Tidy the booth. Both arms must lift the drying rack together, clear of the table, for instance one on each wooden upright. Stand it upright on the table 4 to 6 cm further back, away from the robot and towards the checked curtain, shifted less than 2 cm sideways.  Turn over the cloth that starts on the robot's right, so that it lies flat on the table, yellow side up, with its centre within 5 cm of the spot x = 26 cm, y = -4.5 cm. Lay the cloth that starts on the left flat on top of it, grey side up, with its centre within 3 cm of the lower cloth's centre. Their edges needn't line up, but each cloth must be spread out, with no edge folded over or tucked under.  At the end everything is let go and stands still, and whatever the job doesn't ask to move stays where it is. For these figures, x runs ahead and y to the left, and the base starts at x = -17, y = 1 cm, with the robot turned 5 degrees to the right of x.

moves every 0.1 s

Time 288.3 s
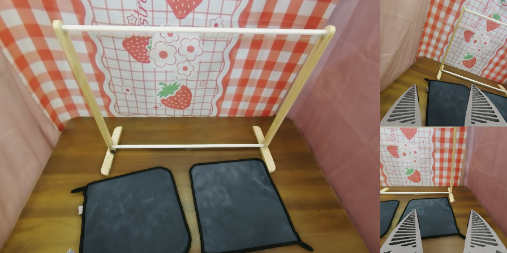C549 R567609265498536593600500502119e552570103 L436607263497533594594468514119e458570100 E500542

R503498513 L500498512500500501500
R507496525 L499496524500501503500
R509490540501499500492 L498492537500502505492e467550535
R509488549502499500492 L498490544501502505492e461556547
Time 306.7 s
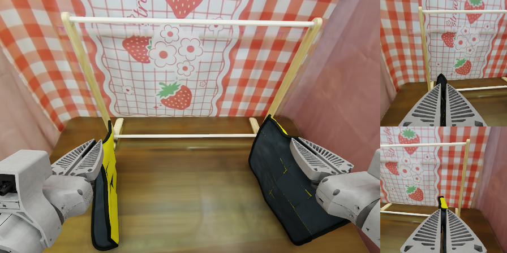C549 R560584316486535593599500515009e578608184 L448591316504535594600500496009e430608175 E500542

R466498500e492501506
R466499500e491501505
R468501502
R467503502
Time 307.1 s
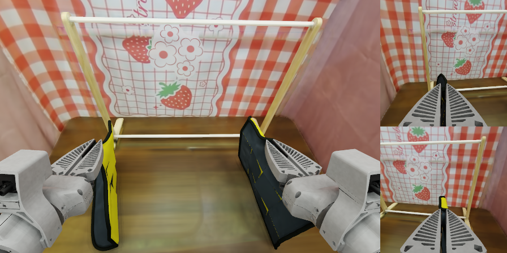C549 R546586315485535593599500515009e574608184 L448591316504535594600500496009e430608175 E500542

R465509501
R462515501e503501489
R461525501e507501486
R462530501
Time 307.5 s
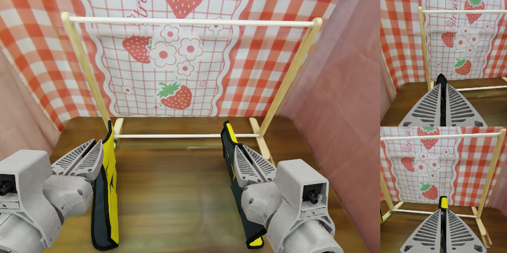C549 R529594315485534593599500516009e573609179 L448591316504535594600500496009e430608175 E500542

R463532500
R464533500
R464534501
R463534501e479502489
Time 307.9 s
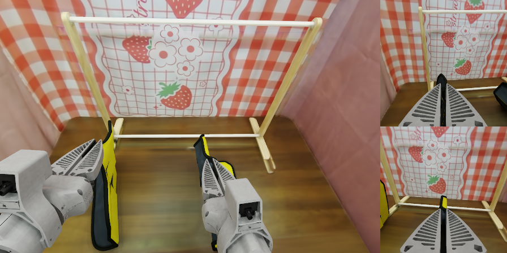C549 R514608315486534593599500515009e570610174 L448591316504535594600500496009e430608175 E500542

R462531502e474502490
R457532500
R458531500
R459528502
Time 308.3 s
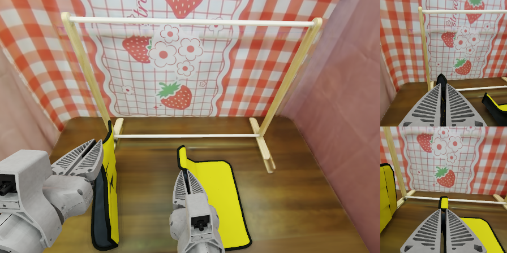C549 R498622314486535593599500515009e561610171 L448591316504535594600500496009e430608175 E500542

R459527503e469498498
R459527503e466497497
R456531500
R459533500
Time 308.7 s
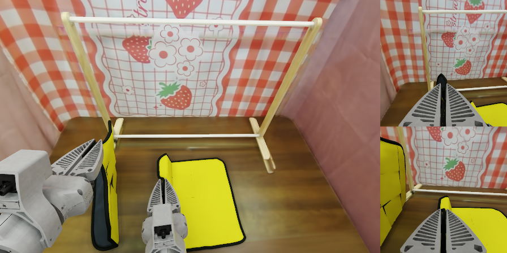C549 R482635314486535593599500515009e550609170 L448591316504535594600500496009e430608175 E500542

R468528502
R476529501
R483524501e482496500
R486520500e484496499
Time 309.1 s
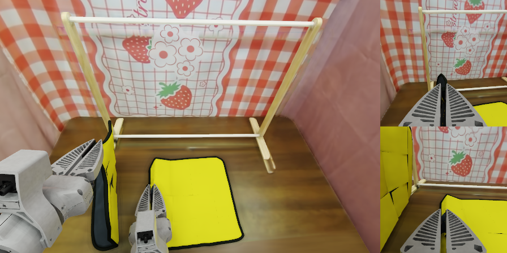C549 R474645315486533593599500514009e544608171 L448591316504535594600500496009e430608175 E500542

R490511498
R494505498
R495504498
R496504498
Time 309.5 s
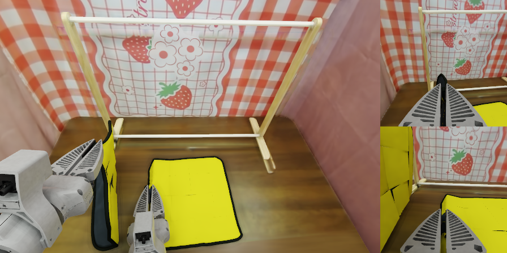C549 R473646315486533593599500514009e542607171 L448591316504535594600500496009e430608175 E500542

R496503498
R496503498
R496503498
R496503498
R496503498499499500524
R497503498499499500524
R497502499499499500518
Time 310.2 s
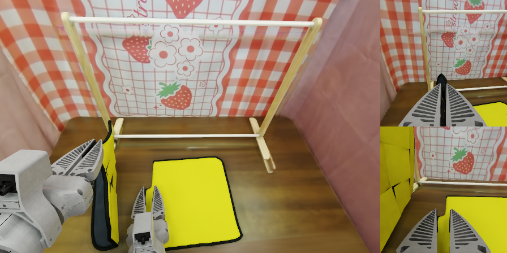C549 R472648314486534593599500515030e542607171 L448591316504535594600500496009e430608175 E500542

hold
R500498501
R500498501
hold
